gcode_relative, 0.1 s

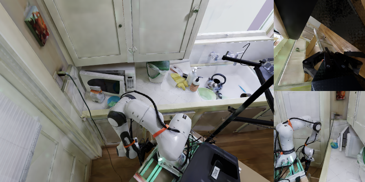R 118 -68 -216, -52 -79 -32, -23 49 -84, 0. Camera -25 336 1051, 41 -47 -78, -75 -66 0

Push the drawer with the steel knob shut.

G91 G1 X-0.5 Y-1.8 Z-4.5 A-0.1 B-0.5 C0.6 S0.1
